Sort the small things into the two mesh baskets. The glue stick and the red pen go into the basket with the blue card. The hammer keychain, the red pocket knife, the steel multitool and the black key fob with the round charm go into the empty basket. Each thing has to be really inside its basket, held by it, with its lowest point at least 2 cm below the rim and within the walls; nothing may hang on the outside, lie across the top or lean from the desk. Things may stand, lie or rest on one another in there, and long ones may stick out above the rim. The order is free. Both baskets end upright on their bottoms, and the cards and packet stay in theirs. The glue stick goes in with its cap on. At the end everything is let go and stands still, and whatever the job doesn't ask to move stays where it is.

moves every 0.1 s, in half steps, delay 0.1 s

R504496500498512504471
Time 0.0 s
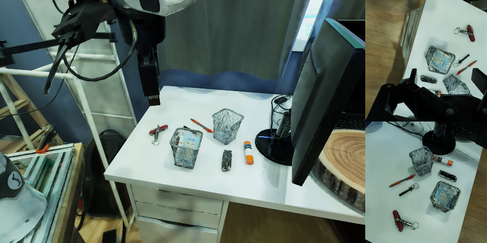C534 R485546343503597524487477596088e374443295

R506492500497524510471
R520502502495544518474
R534512503492558527484
R553534506495572537494
R565552509497580542500
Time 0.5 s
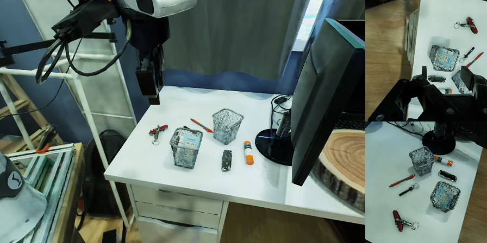C534 R486547343502598522510478597059e378442297

R579574512502586548500
R589588515506588548500
R600602518511588545500
R606610520515588543500
R610618520521588541500
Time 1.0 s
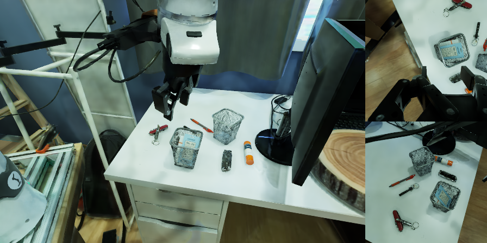C534 R497560344489595528562484577059e403437306

R614622517525590538500
R618628517529590534500
R620632517530590530500
R620636517534588525500
R620640519536588521500
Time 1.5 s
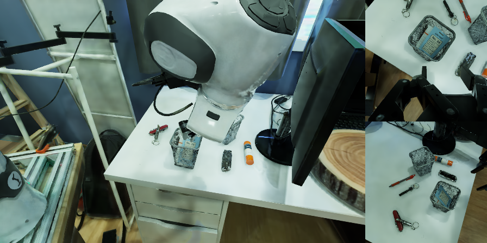C534 R514581348492586551595492529059e434443311

R612634518535580513500
R604628518533572508500
R588610517526556502500
R576594518520542500500
R559566516512526497500
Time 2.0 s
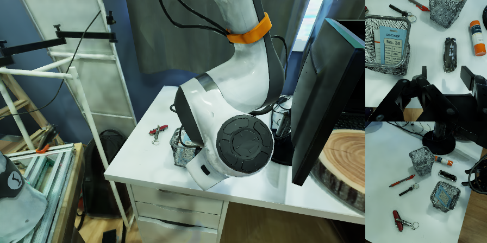C534 R529604351513574566598500481059e457457311

R547546512506514498500
R537524509502508496500
R528510504500504496500
R522502502
R518498499
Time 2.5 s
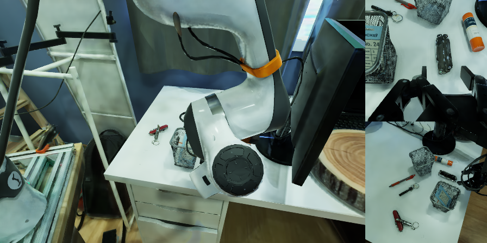C534 R534612353517571568596502473059e465464311

R516500499
R514500499
R512500499
R508502499
R504502500
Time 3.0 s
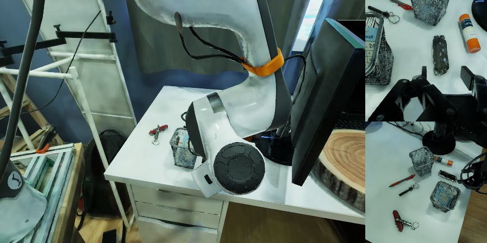C534 R535611353519571568596500473059e465464311

hold
hold
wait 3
R503512510
R506524520
R510540531
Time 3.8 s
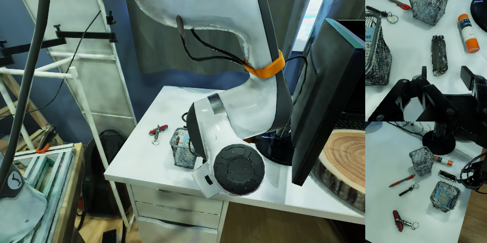C534 R536612353520571568596500472059e466465311

R511552537
R513554537
R511552533
R510540523
R509530517
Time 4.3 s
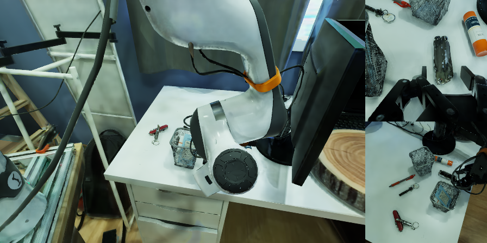C534 R537619359519571568596501472059e470471312

R509520509
R506512506
R504506504
R502504504
R502502504500500500460
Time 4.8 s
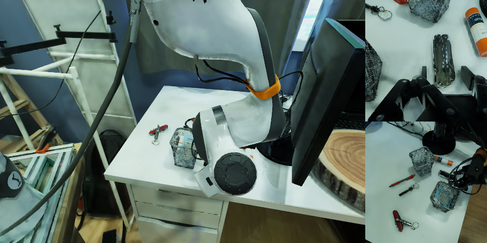C534 R538623361519571568596501472059e472474313

R500502502500500500460
R500502502498500500460
R498502502498500500460
R500502500498500500464
R500502498500500500467
